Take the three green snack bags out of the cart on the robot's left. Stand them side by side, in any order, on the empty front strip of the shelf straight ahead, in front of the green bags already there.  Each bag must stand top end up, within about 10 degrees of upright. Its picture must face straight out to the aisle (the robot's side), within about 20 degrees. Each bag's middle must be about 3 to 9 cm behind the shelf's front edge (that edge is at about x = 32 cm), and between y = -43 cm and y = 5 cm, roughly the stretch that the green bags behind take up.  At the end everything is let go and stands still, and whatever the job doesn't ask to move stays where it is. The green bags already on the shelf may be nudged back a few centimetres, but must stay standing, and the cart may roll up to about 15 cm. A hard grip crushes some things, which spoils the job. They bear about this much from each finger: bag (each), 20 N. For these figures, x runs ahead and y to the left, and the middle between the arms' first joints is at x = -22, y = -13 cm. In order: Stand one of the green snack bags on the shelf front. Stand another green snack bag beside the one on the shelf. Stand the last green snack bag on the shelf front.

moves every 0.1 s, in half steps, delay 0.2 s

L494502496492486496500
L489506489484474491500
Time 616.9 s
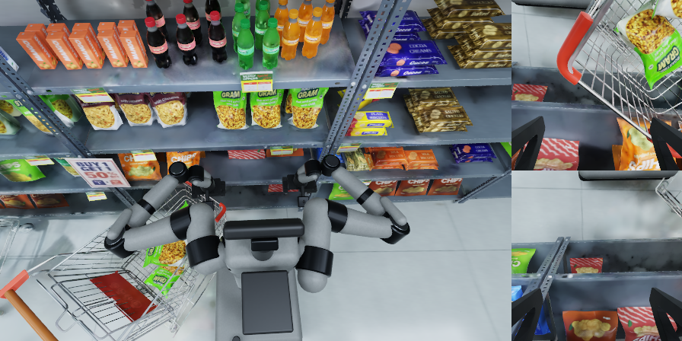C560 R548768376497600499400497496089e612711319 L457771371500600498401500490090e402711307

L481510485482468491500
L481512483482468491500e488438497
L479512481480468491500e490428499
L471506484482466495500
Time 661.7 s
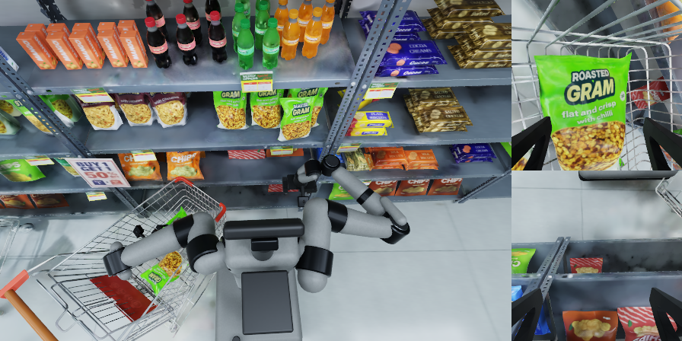C560 R548768376497600499400497496089e612711319 L393834353515569571553434553078e403717293

L502514494
L500514496
L498512494
L500508494
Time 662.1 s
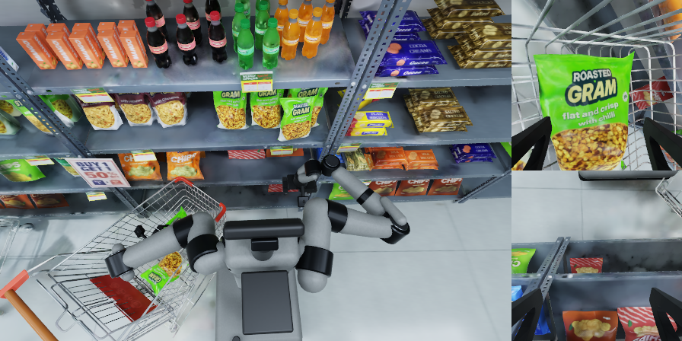C560 R548768376497600499400497496089e612711319 L393836354515569571553434553078e403719293

L498506494
L498504494
L498504494
L498504494
L498504494
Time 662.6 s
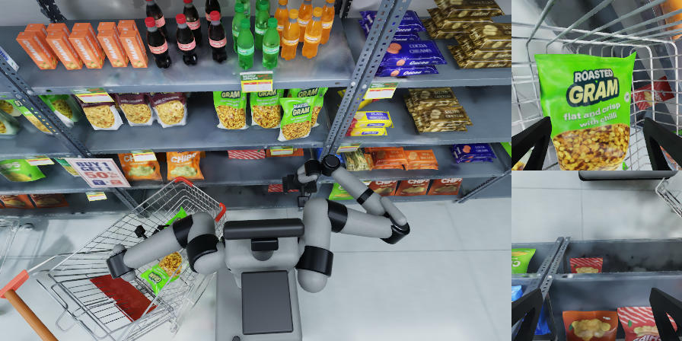C560 R548768376497600499400497496089e612711319 L393836354514569571553434553078e404720293

L498502496
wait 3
L516526495495500490500
L532552492487502481500
L544564496485500477500
L534536508495500486500
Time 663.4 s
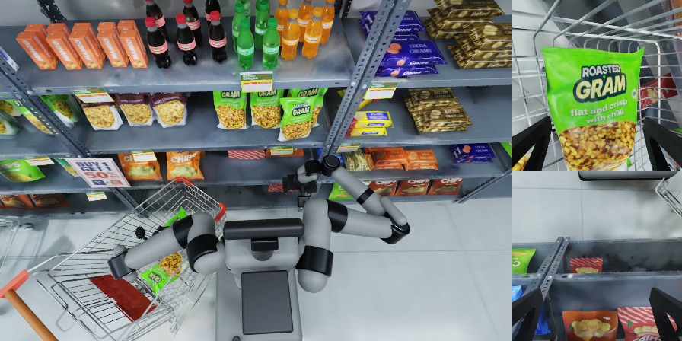C560 R548768376497600499400497496089e612711319 L395842350519573566550435557078e405724293

L517530515
L509542513
L517536513504498496500
L529522518506498492500
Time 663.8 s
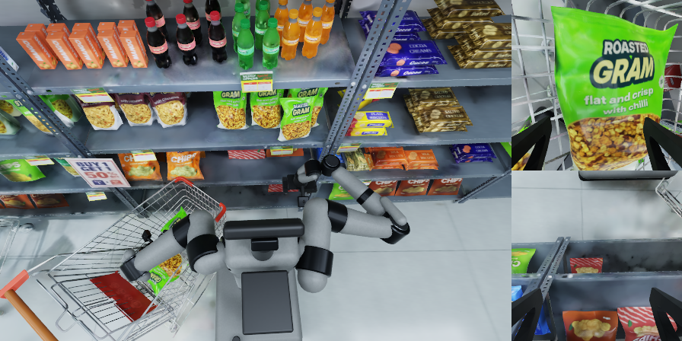C560 R548768376497600499400497496089e612711319 L398852350522575563548436560078e410733293

L521506523510500493500
L527502525513500489500
L532500530517500485500
L538500530519500485500
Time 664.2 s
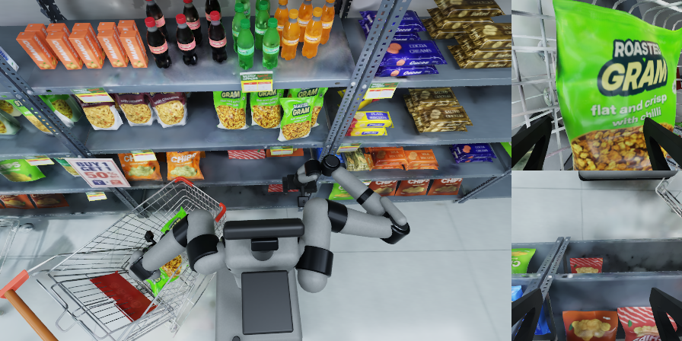C560 R548768376497600499400497496089e612711319 L400854353524571566545431557078e415739295

L547500528515500485500
L549498525513502487500
L549498523511502487500
L541500518507500490500
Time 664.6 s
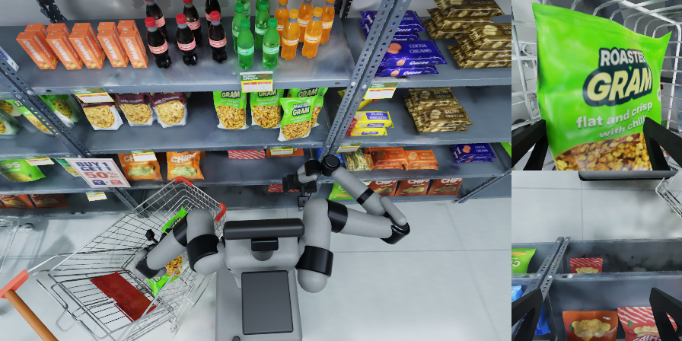C560 R548768376497600499400497496089e612711319 L403853357528563573541424550078e417742297

L537500514504500492500
L533500512504500494500
L526504505
L526502507
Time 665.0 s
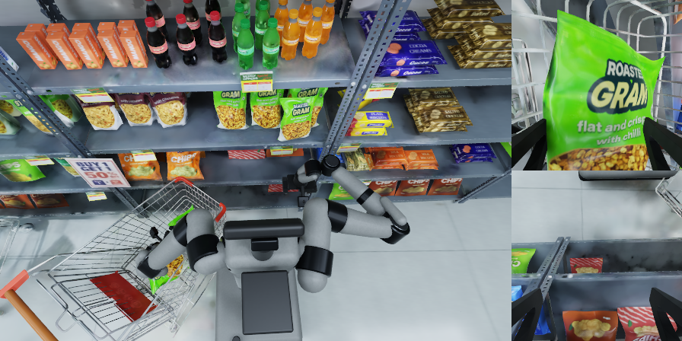C560 R548768376497600499400497496089e612711319 L407853360530559575538421547078e418743297

L528500509502502494500
L527498511502502494500
L526500509502500494500
L526500507502502494500
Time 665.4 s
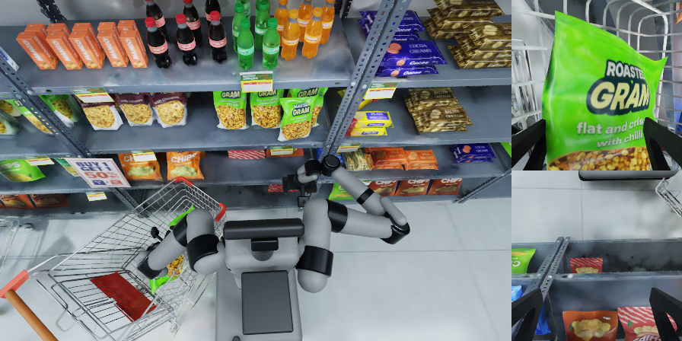C560 R548768376497600499400497496089e612711319 L407853360530560574539421548078e418743297

L524498509502502494500
L524500507502500494500
L524500505502500494500
L520498509
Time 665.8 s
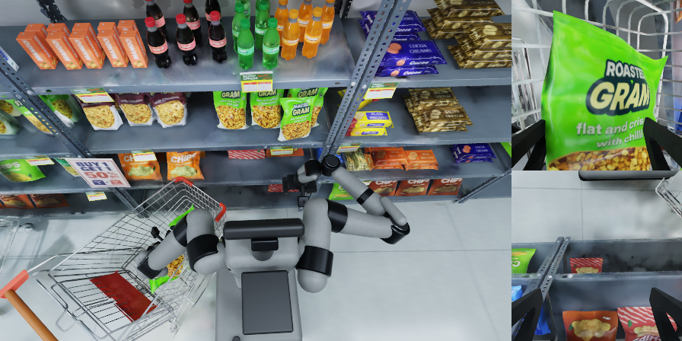C560 R548768376497600499400497496089e612711319 L408853360530560574538421548078e418743297

L516498509
L514498507
L512500505
L510498507
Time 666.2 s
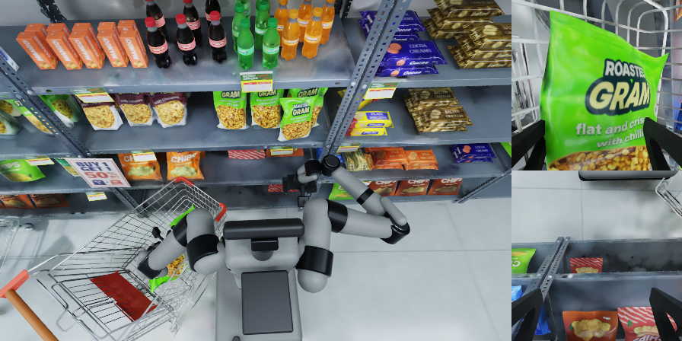C560 R548768376497600499400497496089e612711319 L409853360531559574538421548078e418742296

L510498507
L512500505
L510500505
L510500505
L510500503
L510500505
L510500505
L510498505
L510498505
L510492505
L510484505
L508474506
L500468508
L491462514
L485460511
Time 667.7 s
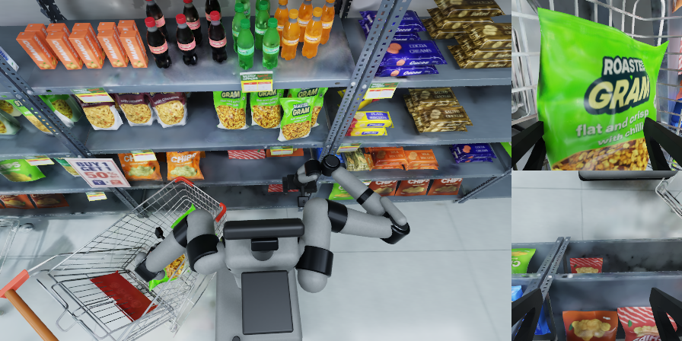C560 R548768376497600499400497496089e612711319 L415850360533558574534419548078e415740294

L487460509502500506500
L491462510
L488476505
L482490503
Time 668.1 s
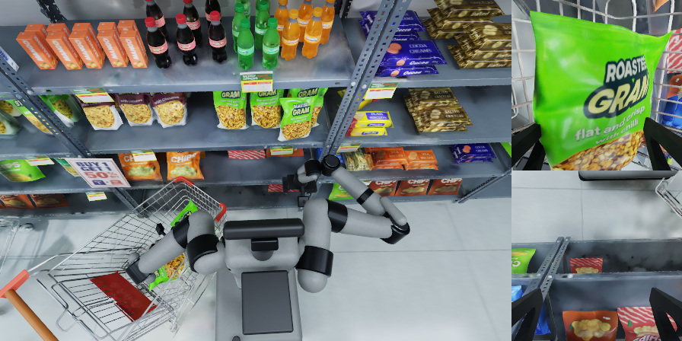C560 R548768376497600499400497496089e612711319 L417843363533557575535418546078e411735292

L478496499
L478496499
L478496499
L478496499
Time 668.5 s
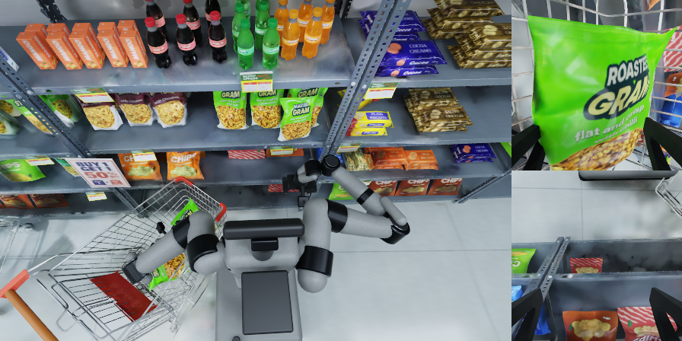C560 R548768376497600499400497496089e612711319 L417842363534557575535418546078e410733291

L482498499
L490500499
L494500500
L494500500
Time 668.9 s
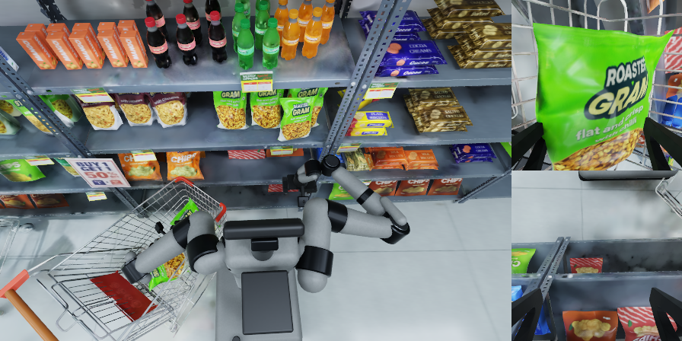C560 R548768376497600499400497496089e612711319 L416842363533557575536419546078e410732291

L496500500
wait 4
L494500494500500500495
L489500487500500500495
L487500485500500500492
L493498488500500498492
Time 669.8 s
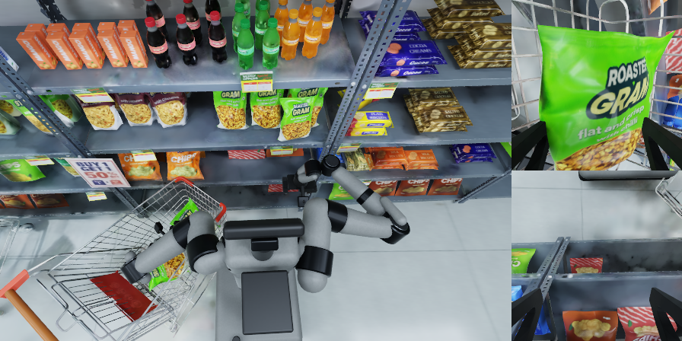C560 R548768376497600499400497496089e612711319 L414842362532558575537420547073e410732291

L497500490500500498492
L496500492502500498492
L500502494502500498492
L500502494500502498492
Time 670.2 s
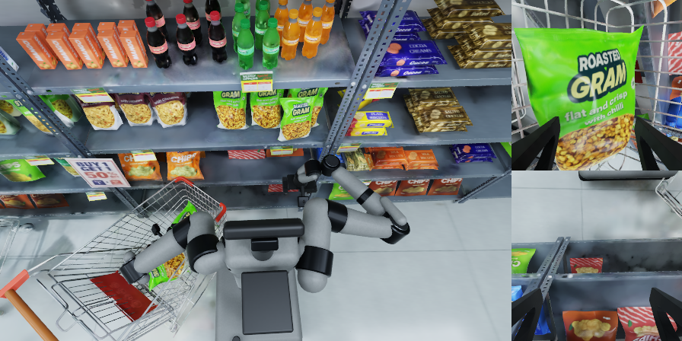C560 R548768376497600499400497496089e612711319 L412842360531558575537420547059e409731291

L500502494500502498492
L500500496502500498492
L504500498502502498492
L504500494500502498492
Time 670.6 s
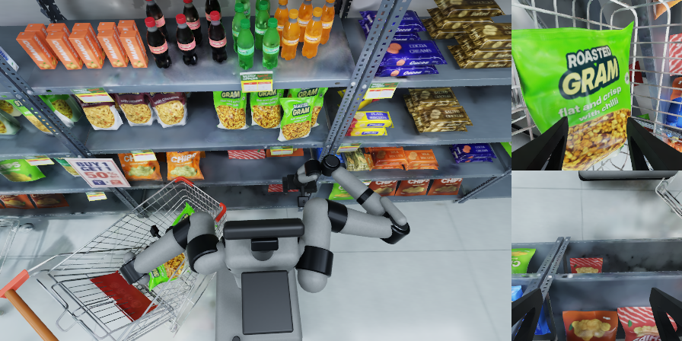C560 R548768376497600499400497496089e612711319 L410842359531559575537420547046e409731291

L500502492500502498492
L500500492502500498492e503506486
L498502492502500498492e503506486
L511504489498502498492
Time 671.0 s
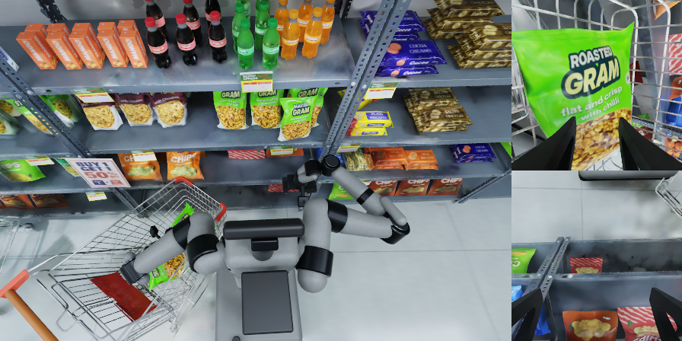C560 R548768376497600499400497496089e612711319 L408842358530558576537420547032e409732290

L512504493498504498492
L510502495500502498492
L512502495500502498492
L510502497500502498492
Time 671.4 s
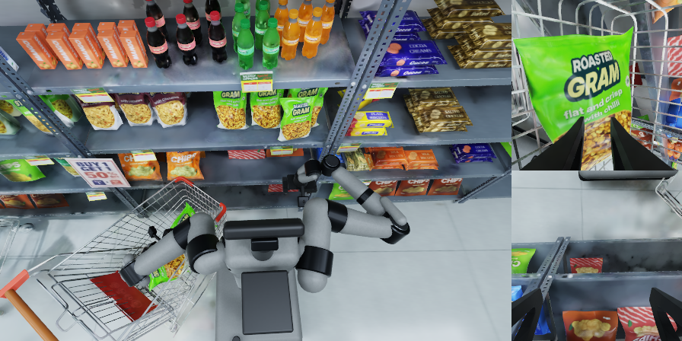C560 R548768376497600499400497496089e612711319 L408842358531558575537420547019e409732289

L510502495500502498495
L508502496
L506502496
L504500498
